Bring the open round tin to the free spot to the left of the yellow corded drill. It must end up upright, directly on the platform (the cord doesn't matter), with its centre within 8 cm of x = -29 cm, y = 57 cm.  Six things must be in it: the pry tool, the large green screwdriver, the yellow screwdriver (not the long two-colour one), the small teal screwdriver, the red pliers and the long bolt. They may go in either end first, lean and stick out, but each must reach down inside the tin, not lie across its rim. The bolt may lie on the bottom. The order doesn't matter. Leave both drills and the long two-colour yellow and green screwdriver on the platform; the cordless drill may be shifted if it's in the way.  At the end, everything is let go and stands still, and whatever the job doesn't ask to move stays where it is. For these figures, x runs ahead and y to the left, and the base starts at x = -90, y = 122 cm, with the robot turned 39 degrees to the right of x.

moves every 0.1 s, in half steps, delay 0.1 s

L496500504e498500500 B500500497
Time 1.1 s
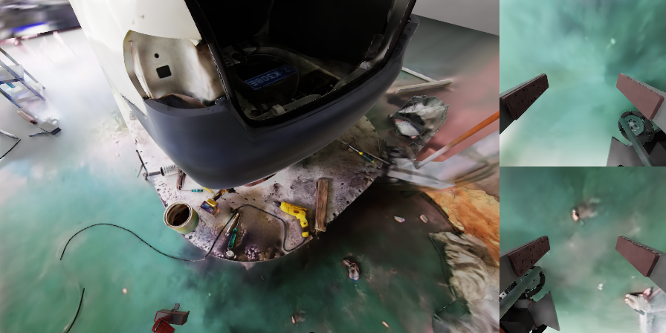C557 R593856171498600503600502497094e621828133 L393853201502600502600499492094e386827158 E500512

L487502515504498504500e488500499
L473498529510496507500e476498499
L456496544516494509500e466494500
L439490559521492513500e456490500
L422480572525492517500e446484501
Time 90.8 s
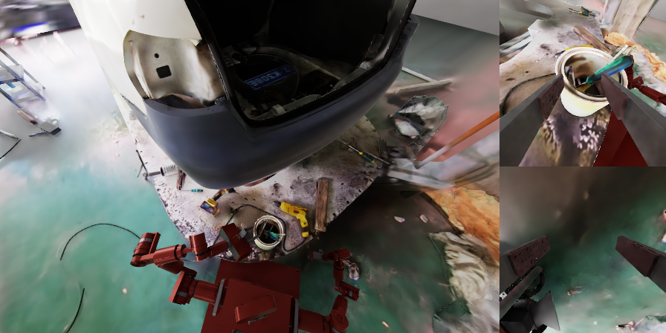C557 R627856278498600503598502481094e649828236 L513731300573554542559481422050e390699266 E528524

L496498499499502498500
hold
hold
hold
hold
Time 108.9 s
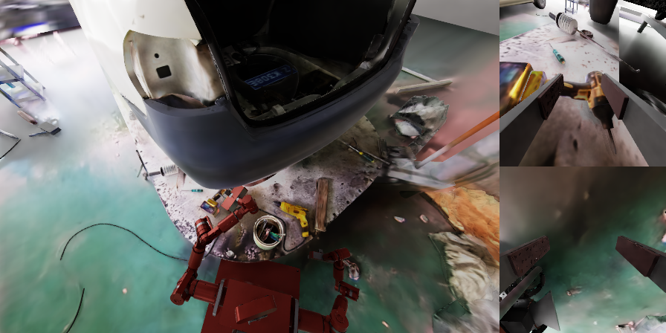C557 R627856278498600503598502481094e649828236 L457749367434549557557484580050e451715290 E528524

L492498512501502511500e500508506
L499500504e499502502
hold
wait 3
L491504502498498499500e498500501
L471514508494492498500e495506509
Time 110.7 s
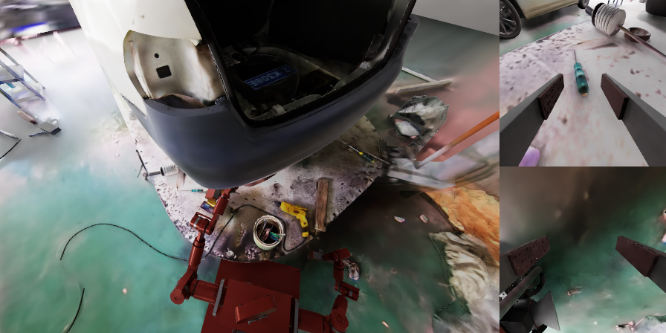C557 R627856278498600503598502481094e649828236 L417763376419555519521498598050e449729304 E528524

L489502501e499506504
hold
hold
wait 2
L498512501498498491500
L493522502497496482500
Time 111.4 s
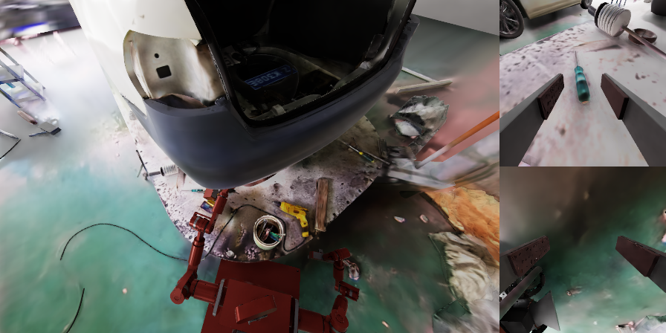C557 R627856278498600503598502481094e649828236 L415764377419556517519498598050e447730305 E528524

L491526502495496480500
L491526502497498482500
L491526502497498489500
L489522503498498493500
L489520501
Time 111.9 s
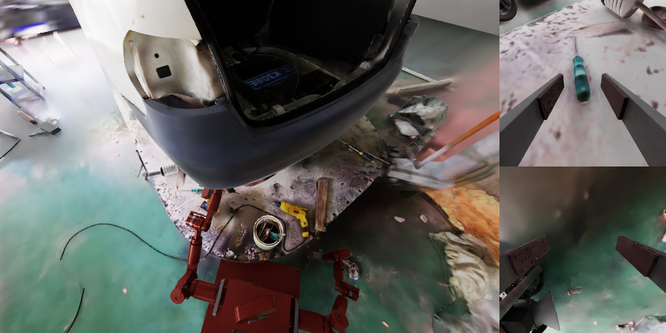C557 R627856278498600503598502481094e649828236 L412771377427567513517499599050e442731308 E528524

L491518502498498499500
L496512501e502514507
L496510501
L496504501500498500460
L498502499500498500460
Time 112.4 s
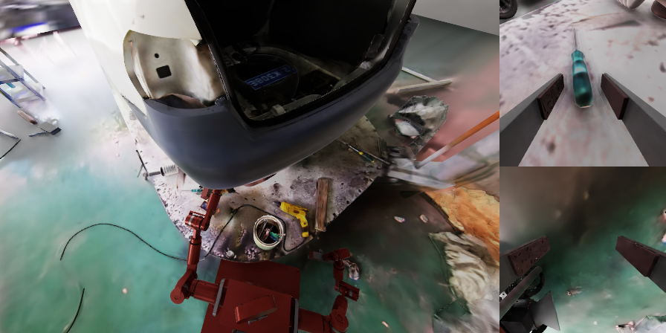C557 R627856278498600503598502481094e649828236 L411774378428568512516500599042e441732309 E528524

L500502500499500502466
L500500500500500500479
L502500501500500500479
L502502501500500500479
L500494500502500499490
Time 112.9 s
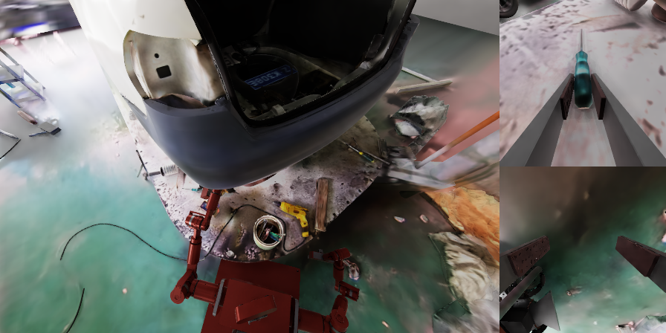C557 R627856278498600503598502481094e649828236 L410774378427568511515500599022e440732309 E528524

L498486499503502497490
L500478500504504499490
L501474498506504502490
L501474496504508509490
L504474495500512515490
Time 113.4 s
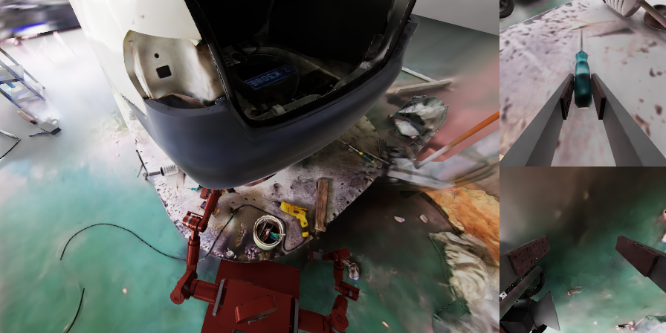C557 R627856278498600503598502481094e649828236 L410770377427567515518498598022e439726306 E528524

L506472493498514520490
L507472491497514524490
L507472491495514526490
L507474491495514526490
L508474494495514526490
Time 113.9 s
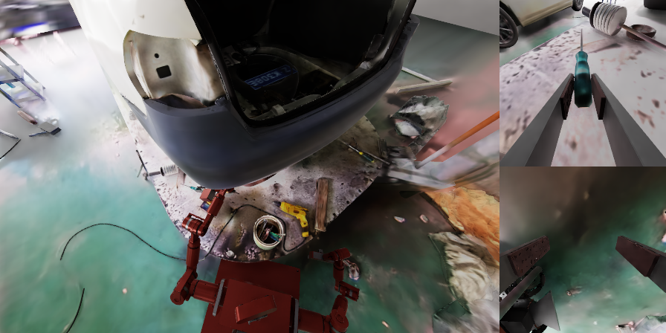C557 R627856278498600503598502481094e649828236 L411764375418552523530506595022e443720300 E528524

L508476494494514527490
L508474494494514527490
L508474494495514526490
L505484497498508516490
L501496498
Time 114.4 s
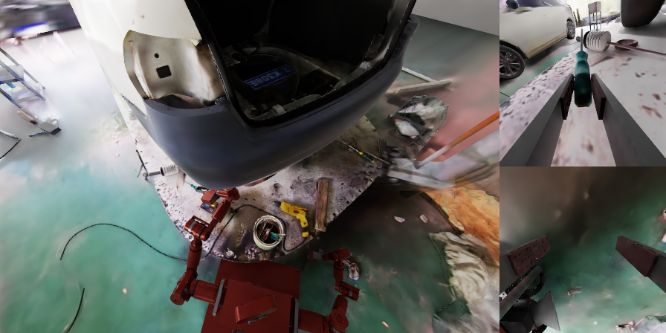C557 R627856278498600503598502481094e649828236 L413758373411534532539519590022e448716294 E528524

hold
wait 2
L510498503501502496490e499496498
L534500504506506487490e498490491
L566498502511512476490e497482482
L598492499516516467490e497476474
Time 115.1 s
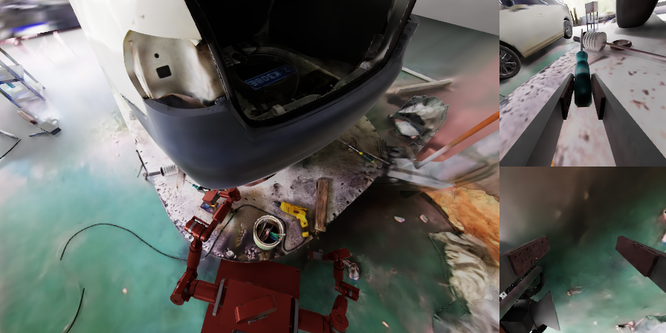C557 R627856278498600503598502481094e649828236 L419758374414537536543514589022e448715292 E528524

L631484492518520457490e499472468
L659474481516524451490e498470462
L679462463516526444490e496468457
L696448439515530440490e493464450
L701438414511532439490e492466448
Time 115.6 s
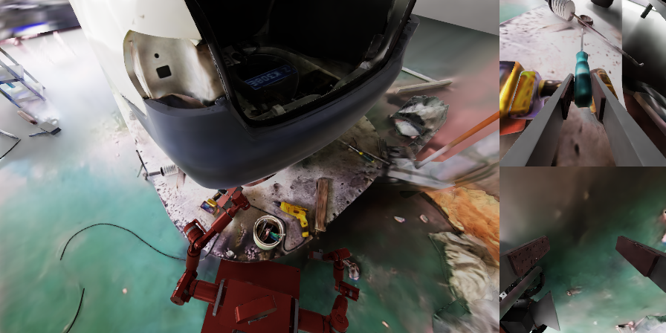C557 R627856278498600503598502481094e649828236 L459751368448562558559477577022e446707282 E528524

L705424386505534437490e491466445
L691420363500534442490e491470445
L677414338497536443490e489472445
L655416321494536448490e486474448
L629422316490534456490e489480451
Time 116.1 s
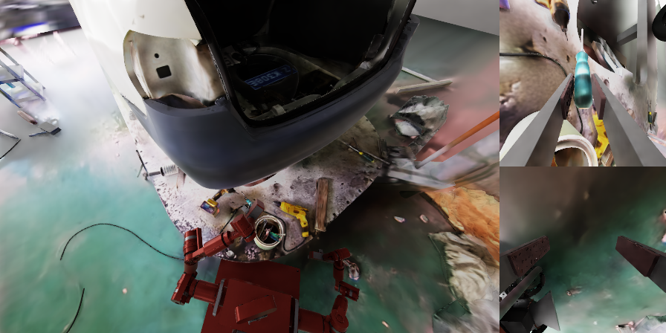C557 R627856278498600503598502481094e649828236 L510731332508574567557442558022e444698268 E528524

L603432319488532463490e492484456
L576442335488530470490e490486462
L552454361490524478490e490490468
L532466395492518485490e496494476
L517482438494510492490e498496487
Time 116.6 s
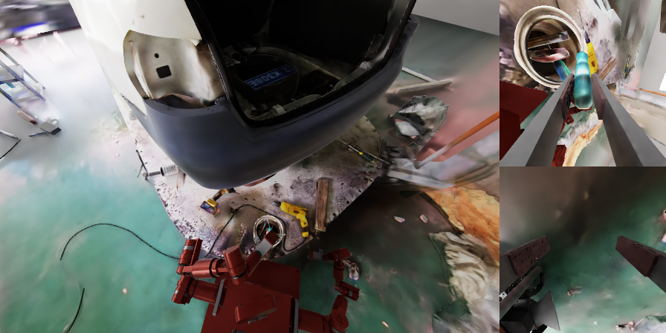C557 R627856278498600503598502481094e649828236 L533715289546573551553431550022e441694258 E528524

L507494477e499498496
hold
hold
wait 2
L504506509495496495490
L510510517489492488490
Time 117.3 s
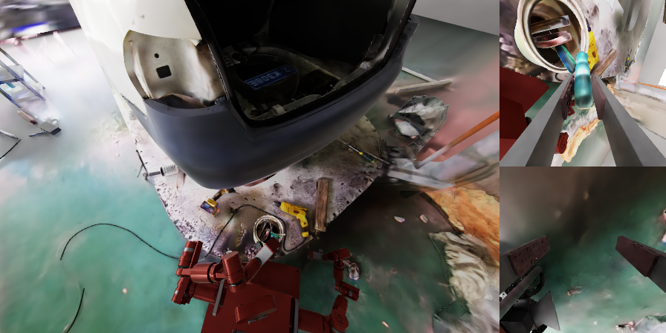C557 R627856278498600503598502481094e649828236 L535714284549573548552431551022e441694257 E528524

L513514520484490489490
L512512522482488489490
L513514520482486489490
L511514520482486489490
L509514519482486489490
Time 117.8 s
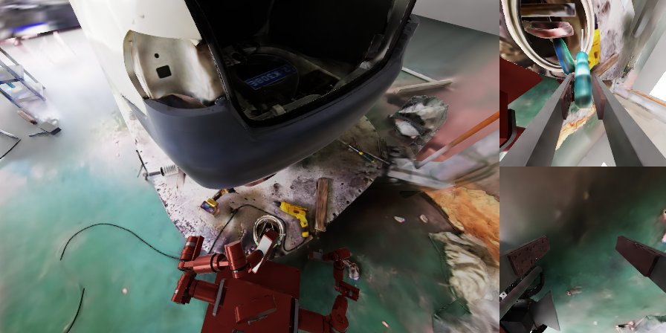C557 R627856278498600503598502481094e649828236 L538718289551574543538435566022e441696263 E528524

L509516519482484489490
L509516519482484491490
L507518521482484491490
L505518520484484491490e495502509
L505518520484484491490e498502506
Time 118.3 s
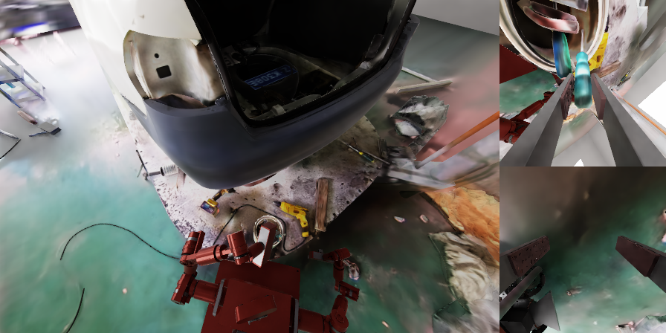C557 R627856278498600503598502481094e649828236 L540722294553576539521444580022e441697267 E528524

L503518518485482494490
L503520518485482494490
L501520519487482494490
L501520519488484497490
L499520516488484497490
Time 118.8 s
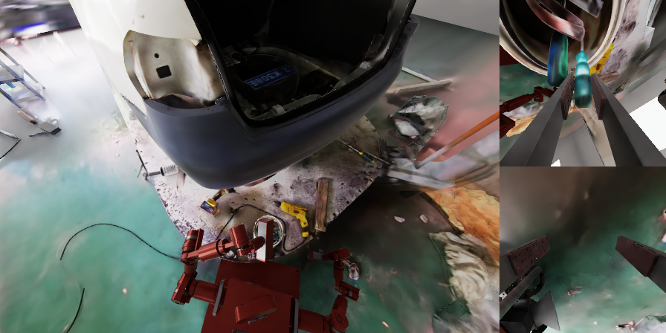C557 R627856278498600503598502481094e649828236 L540727299551578537504455589022e441698269 E528524

L499522516488482497490
L498522516490482497490
L498522516490482499490
L496522515490484499490
L494522513490484499490
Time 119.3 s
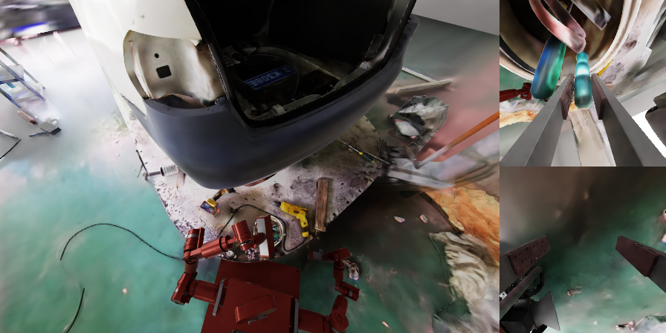C557 R627856278498600503598502481094e649828236 L540732304547580537487464593022e443699271 E528524

L494522513490482499490
L495524511492482500490
L493524510492482500490
L493522510492484500490
L493520509492486500490
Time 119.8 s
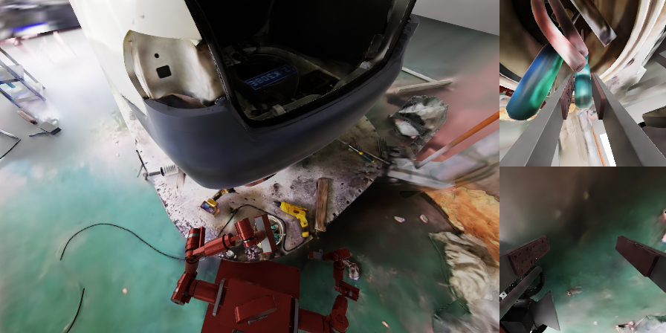C557 R627856278498600503598502481094e649828236 L538738307542583538471473592022e444700272 E528524

L494518507494488500490
L496514505496490499490
L496510505496492499490
L499504504498496499515
L500502500500500500515
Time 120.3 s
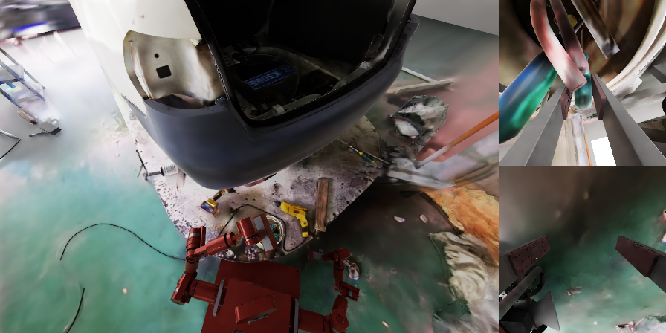C557 R627856278498600503598502481094e649828236 L537742309538585537462477590024e445701272 E528524

L500502500500500500509
hold
hold
hold
L497494495
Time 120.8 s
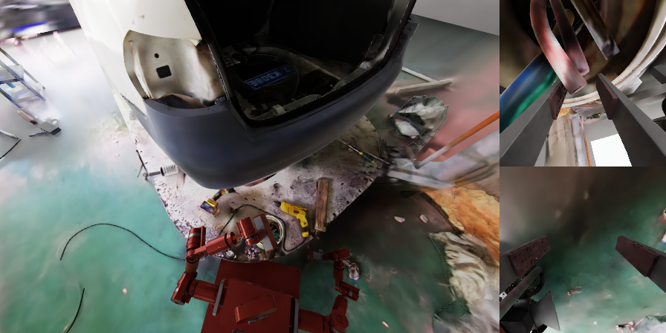C557 R627856278498600503598502481094e649828236 L537742309538585537462477590036e445700272 E528524

L495486495
L493482494
L492480491
L491480489
L491480489501502498500
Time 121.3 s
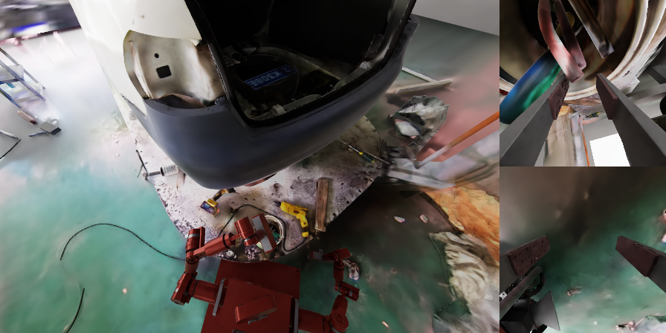C557 R627856278498600503598502481094e649828236 L535738308538585537461478590036e444700271 E528524

L492480491501502496514e487490488
L492478491501500496514
L492480491
L492480491
L492478491501500498500
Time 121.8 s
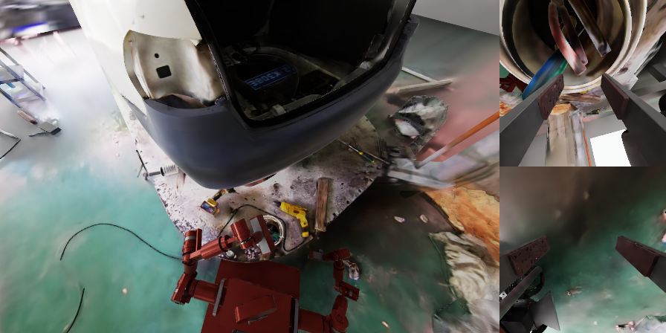C557 R627856278498600503598502481094e649828236 L533733305540584537462478590050e442698268 E528524

L494478490501500496500
L494480490501500496500
L494480490499502496500
L497488495
L498496499
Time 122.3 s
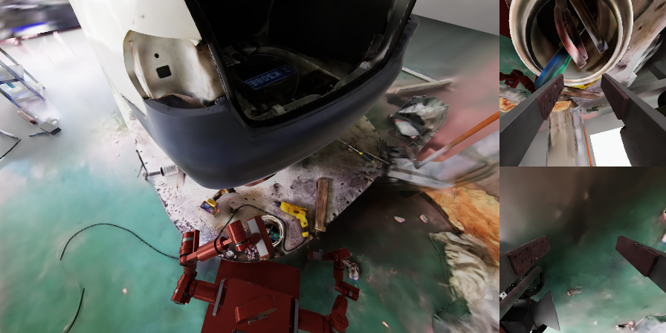C557 R627856278498600503598502481094e649828236 L532728303543582537462479590050e440697267 E528524

hold
hold
L492492498499498502500e504498493
L471472485496498505500e510494478
L451450467493500509500e514492465
L445438451493504509500e518492457
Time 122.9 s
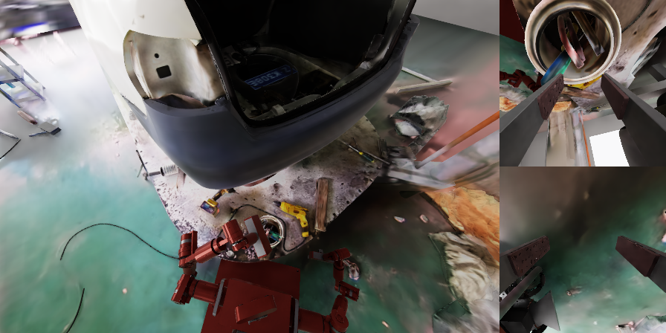C557 R627856278498600503598502481094e649828236 L527723300541584536461481590050e441696265 E528524

L450440442498508508500e517494461
L467460455501506504500e511496474
L487486482e505498489
L497498497
hold
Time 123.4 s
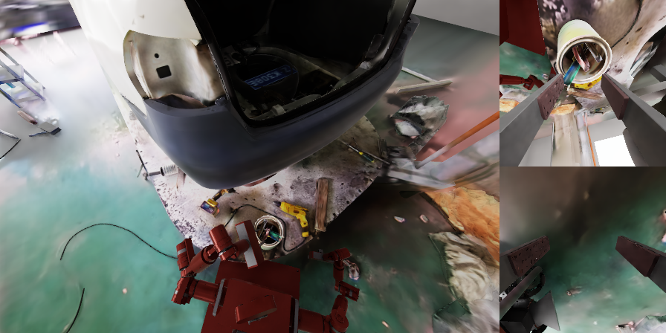C557 R627856278498600503598502481094e649828236 L518713291538587533466480592050e444695258 E528524

hold
hold
hold
hold
hold
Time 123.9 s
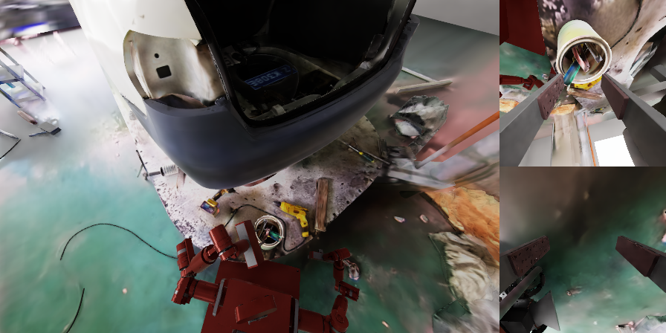C557 R627856278498600503598502481094e649828236 L518713291538587533466480592050e443695258 E528524

hold
hold
hold
hold
hold
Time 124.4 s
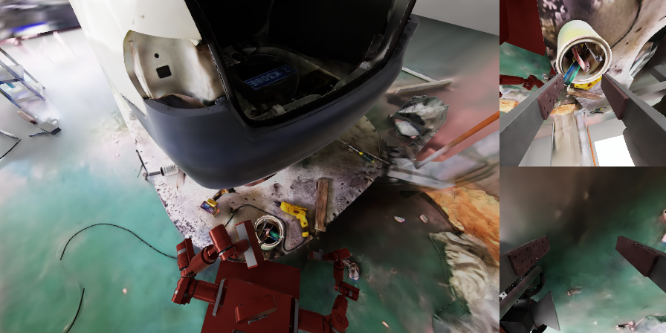C557 R627856278498600503598502481094e649828236 L518713291538587533466480592050e444695258 E528524

hold
hold
hold
hold
hold
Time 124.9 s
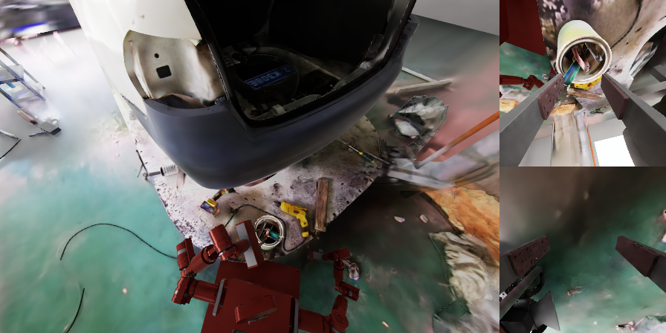C557 R627856278498600503598502481094e649828236 L518713291538587533466480592050e444695258 E528524

done
